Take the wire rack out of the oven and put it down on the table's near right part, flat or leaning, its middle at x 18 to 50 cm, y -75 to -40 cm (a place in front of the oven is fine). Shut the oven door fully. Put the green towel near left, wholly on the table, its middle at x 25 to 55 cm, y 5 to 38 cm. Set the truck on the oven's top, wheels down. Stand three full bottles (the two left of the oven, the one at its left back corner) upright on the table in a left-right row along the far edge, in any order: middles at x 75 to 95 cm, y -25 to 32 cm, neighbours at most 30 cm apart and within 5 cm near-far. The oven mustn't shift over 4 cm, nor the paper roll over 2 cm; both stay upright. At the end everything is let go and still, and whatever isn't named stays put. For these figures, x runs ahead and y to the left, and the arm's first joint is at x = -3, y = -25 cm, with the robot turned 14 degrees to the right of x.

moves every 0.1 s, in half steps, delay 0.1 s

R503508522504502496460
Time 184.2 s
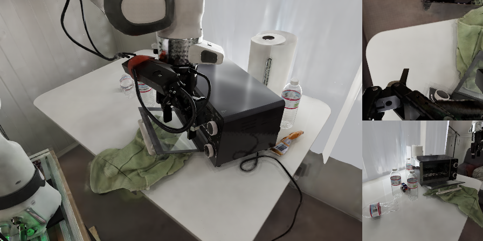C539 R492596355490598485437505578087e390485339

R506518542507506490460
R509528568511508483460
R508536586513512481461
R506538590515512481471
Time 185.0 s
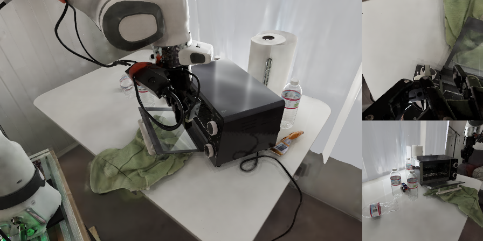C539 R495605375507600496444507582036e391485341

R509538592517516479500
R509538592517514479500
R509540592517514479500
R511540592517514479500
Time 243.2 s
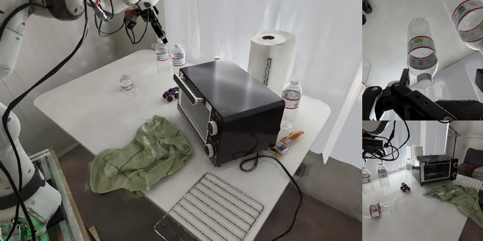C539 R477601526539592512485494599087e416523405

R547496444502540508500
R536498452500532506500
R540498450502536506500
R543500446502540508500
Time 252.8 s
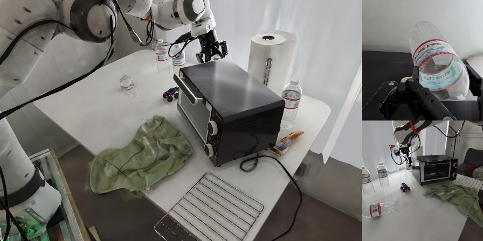C539 R530621482527595488585482550063e435536400

R447446561498474502490
R445452563498470502490
R451456561498468502490
R451460563498466502490
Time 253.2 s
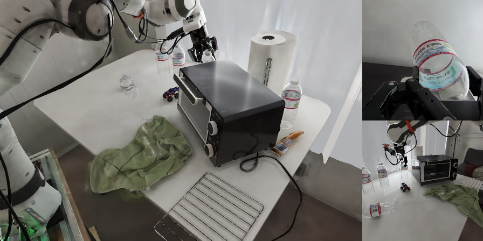C539 R522619491527596491580483558063e433536403

R457460560498468500490
R465462556498470500490
R480466541498478500490
R490478533498482500490
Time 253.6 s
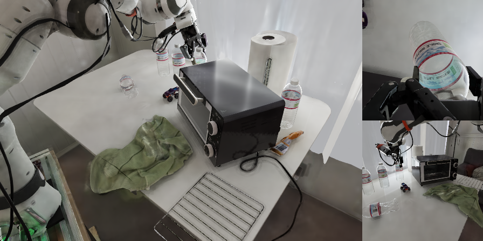C539 R513618501527596494571484569063e430536405

R497488526498484500490
R501494522498486498490
R503492520500488498490
R505490518500490498490
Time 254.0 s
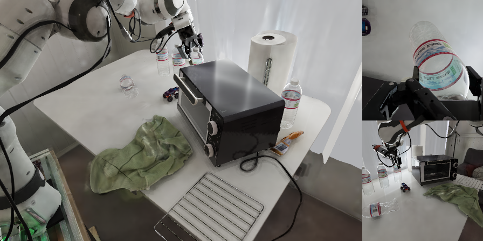C539 R511620503527596494568485572063e429538406

R509488518502490498490
R513488517502492498490
R513494515502492498490
R513500515502492498490
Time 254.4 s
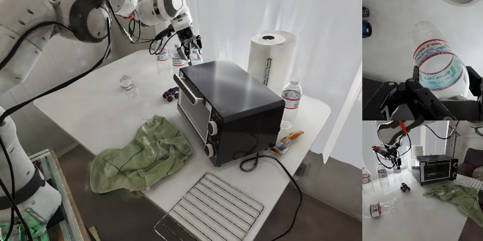C539 R510621503527596494567486573063e429539407

R513500513502492498490
R513500513502494498490
R513500513502494498490
R513500513502494498490
R513500513502494498490
R513500513502494498490
R511500513502494498490
R508500510
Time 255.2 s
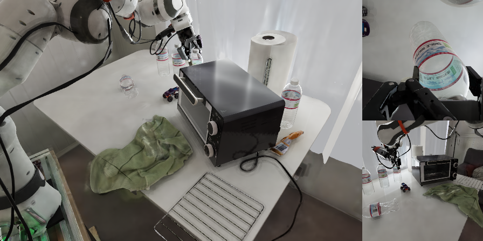C539 R511621504528596494566485574063e429539407

R506500508
R504500504
hold
hold
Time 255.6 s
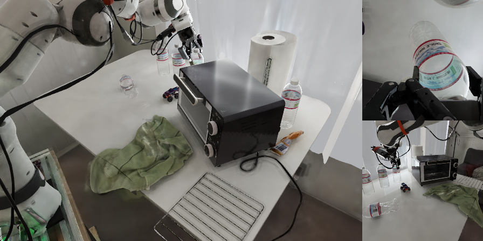C539 R512621505529596495564484575063e429541407

hold
hold
hold
hold
R498500498500500502525
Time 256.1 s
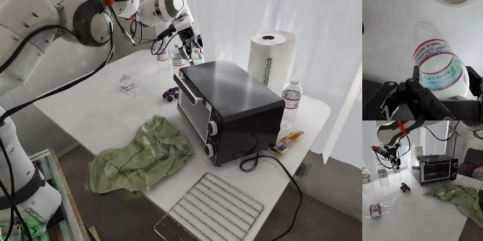C539 R512621505529596495565484575063e430541407

R498500498500500502525
R498500498500500502525
R498498498500500500518
R496498498500500500509
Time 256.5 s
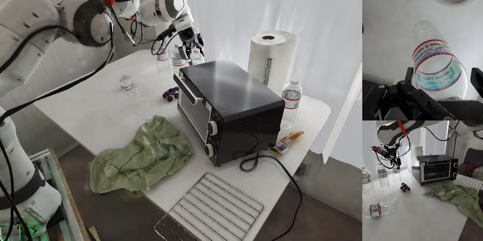C539 R512622505528596496565484575082e430541407

R496498498
R496498496
R496498496
R496498496
R496498496
R496498496
R496498496
R490474497
R482450499
R470408501
R458376500
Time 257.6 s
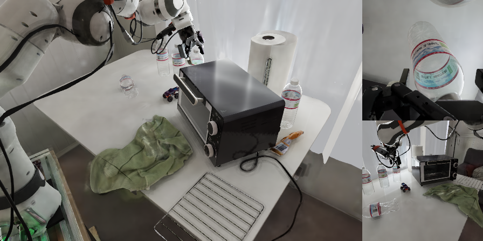C539 R512619506529596497564483575087e429539407

R446356495
R437350489496504504500
R435416473494508508500
R434488461495512510500
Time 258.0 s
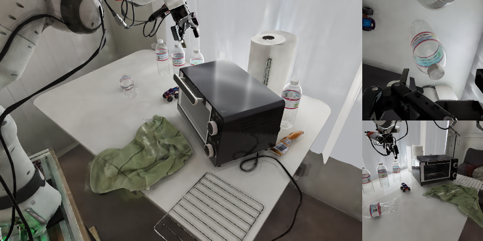C539 R506598507530595497564482575087e426531405

R435548451493516514500
R439582445493520514500
R443586451497520512500
R446582453498520510500
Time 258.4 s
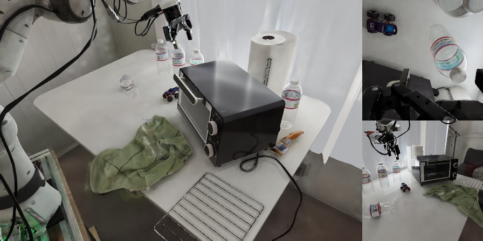C539 R497603502524597492568489573087e423525403

R458554462500518508500
R458550462500518508500
R458552462502518508500
R454562460502520510500
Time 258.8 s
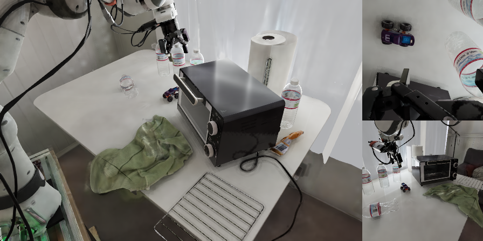C539 R491614497520597489572493569087e422522401

R464548466502516508500
R466548466502516508500
R470542469502516506500
R471540471502518506500
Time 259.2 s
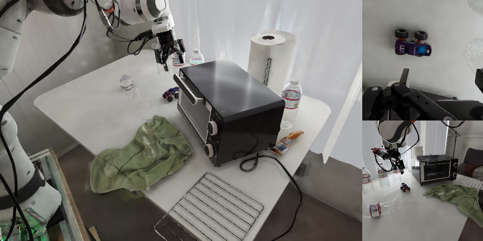C539 R485624492516598487576497565087e422520400

R475536475502516506500
R479528479502514506500
R487516487502512504500
R489510489502512504500
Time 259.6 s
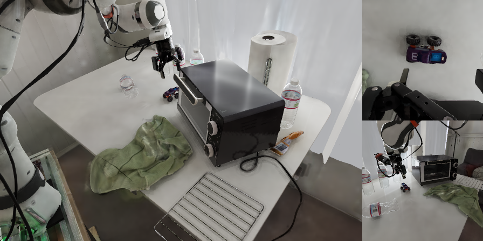C539 R481630489513598486578499562087e421519400

R492508490504512502500
R492508492504512502500
R492508492504512502500
R494508492502512504500
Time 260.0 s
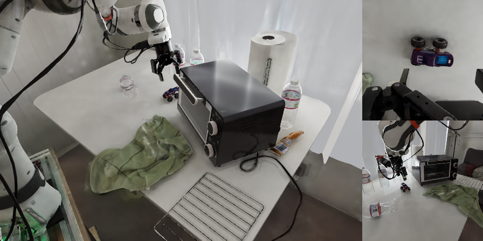C539 R480632487512598485579499561087e421519399

R494510492502510504500
R496506494502510502500
R498504496504510502500
R500500500504510502500
